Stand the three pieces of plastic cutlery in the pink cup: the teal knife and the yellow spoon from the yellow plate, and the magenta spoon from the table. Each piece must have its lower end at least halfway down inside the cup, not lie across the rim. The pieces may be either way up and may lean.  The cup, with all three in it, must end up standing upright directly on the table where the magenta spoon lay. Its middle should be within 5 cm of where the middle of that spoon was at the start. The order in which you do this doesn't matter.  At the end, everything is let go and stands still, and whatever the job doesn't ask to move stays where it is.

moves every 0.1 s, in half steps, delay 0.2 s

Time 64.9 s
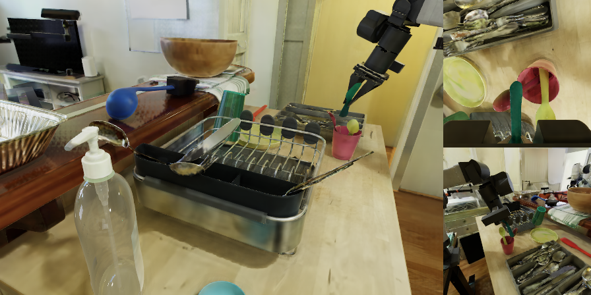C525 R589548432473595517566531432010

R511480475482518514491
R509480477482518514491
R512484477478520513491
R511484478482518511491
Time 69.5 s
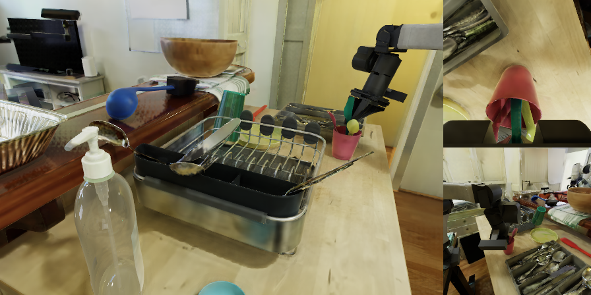C525 R593565434474596489549504413010

R497490508
R497486508502498507491
R497486508501498506491
R497488508
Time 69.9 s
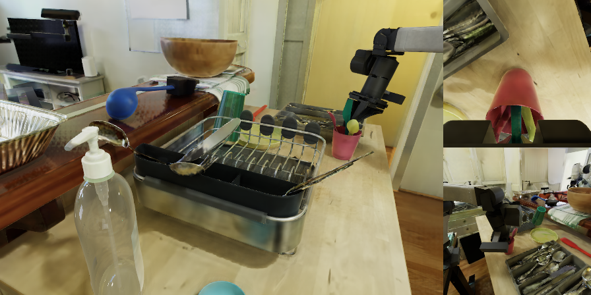C525 R593566435474596488549503413010

R496490505
R500498497
R500502493
R502502494
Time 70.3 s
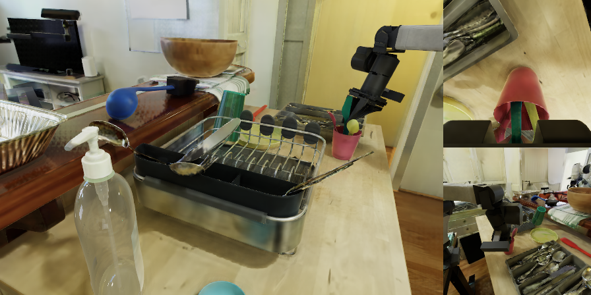C525 R593564437472595490549506413010

R502500497
hold
hold
hold
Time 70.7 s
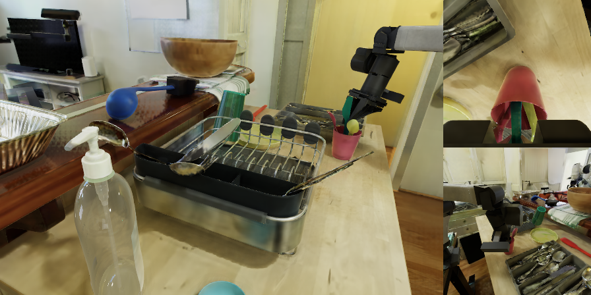C525 R593565436472595488550504413010

hold
R499500502503502500521
R500500500503502500521
R500500500503502500520
hold
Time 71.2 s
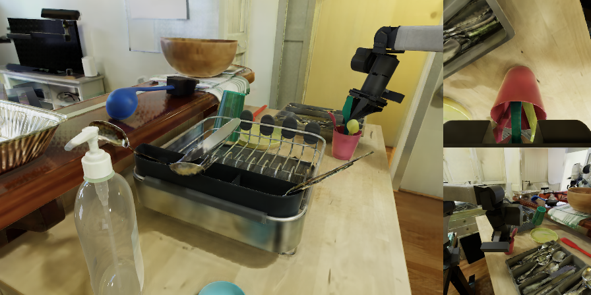C525 R593565436472595488550504413031

hold
hold
hold
R499496502
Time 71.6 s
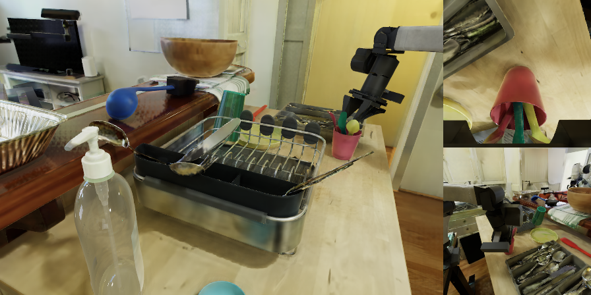C525 R593565436472595488550503413031

R499492502
R500492500
R514460508512502504500
R530428517523506509500
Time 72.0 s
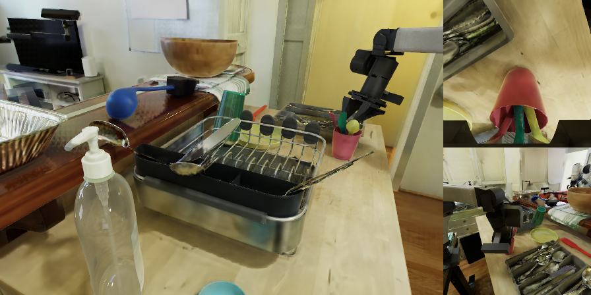C525 R593566436472595488549504413031

R513398509533502512500
R492380501538496516500
R462374487541488515500
R445376480541482515500
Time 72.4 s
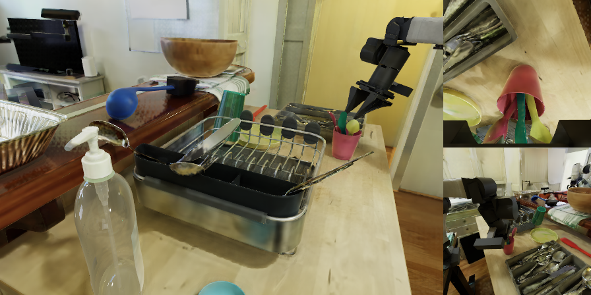C525 R596554437467594501546517413031

R457418478527484510500
R476458485514492505500
R496490495
hold
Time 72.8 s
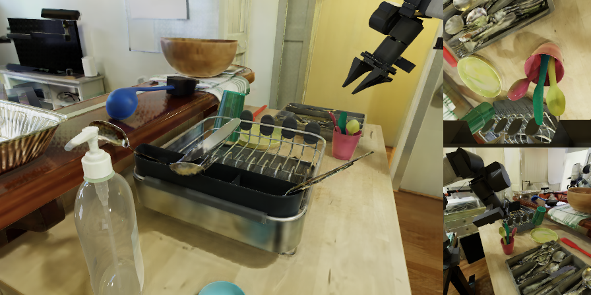C525 R588539434459590515551536422031

hold
hold
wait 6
R499506502
R500506500
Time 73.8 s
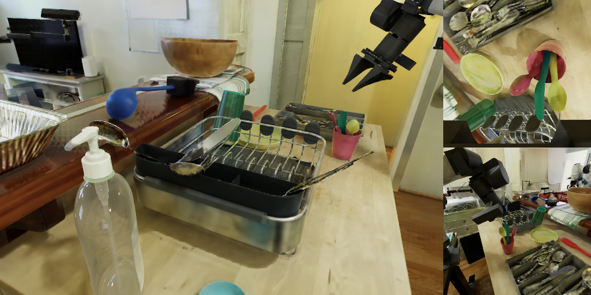C525 R588538434459590516550537422031

R500506500
R500508500
R500508500
R501506498
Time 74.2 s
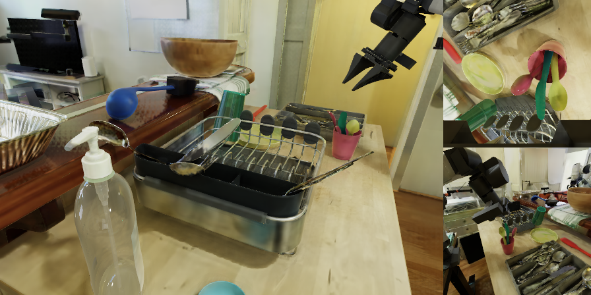C525 R588538434459590516550537422031

hold
hold
hold
hold
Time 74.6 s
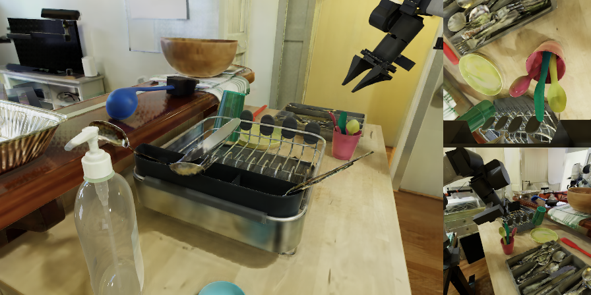C525 R588539434460590515551536421031

hold
hold
hold
hold
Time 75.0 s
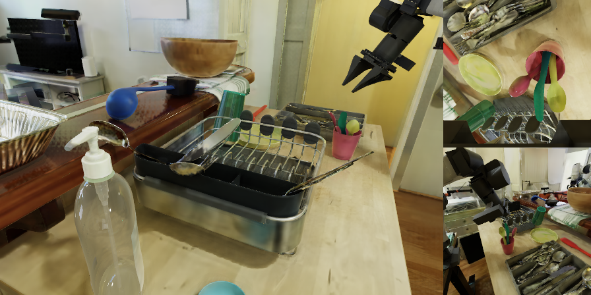C525 R588539434460590515551535421031

hold
hold
hold
hold
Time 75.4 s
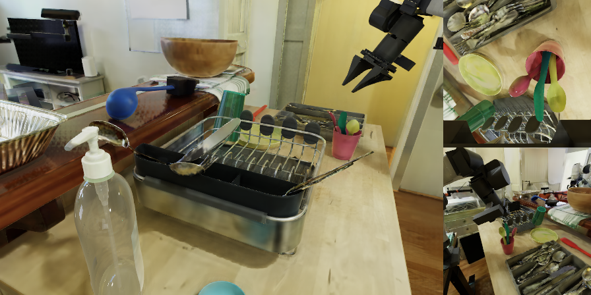C525 R588539434460590515551535421031

hold
hold
hold
hold
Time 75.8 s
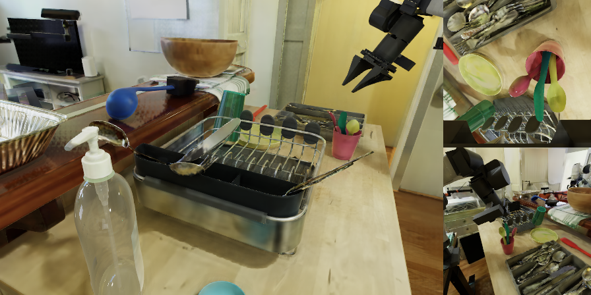C525 R588539434460590515551535421031

done
